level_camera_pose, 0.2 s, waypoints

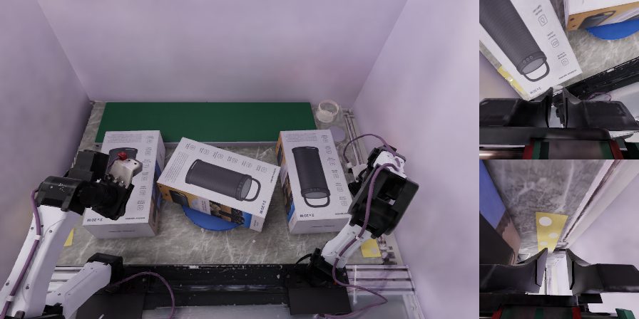R 485 898 395, 16 98 -12, 95 -12 29, 43. L -300 761 329, 16 90 40, 89 4 -45, 23. Camera 956, 4 83 55, 100 -5 0
R621725349516598488595488529043 L425690332516590540589504455023

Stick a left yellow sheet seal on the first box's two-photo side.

R621725349515598487595489529043 L454694343509584554593512466015
